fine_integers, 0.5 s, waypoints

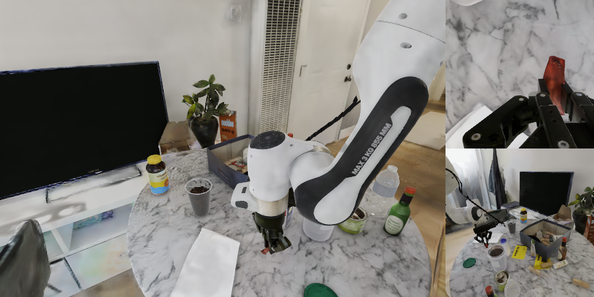R 475 227 65, -2 -13 -99, -96 29 -2, 17. Camera 264 596 583, 65 -61 -46, -69 -72 -2
47516,22708,6511,18096,-24465,1366,1729

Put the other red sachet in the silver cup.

44529,10694,18520,19696,-23007,1324,0
